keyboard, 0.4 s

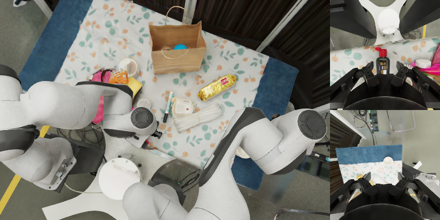R 325 953 86, 0 100 0, -42 0 -91, 85. L -82 1203 145, -1 100 1, -86 -1 51, 72. Camera 1248, -1 98 19, 100 1 0

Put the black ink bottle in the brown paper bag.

L> a1 f7 s1
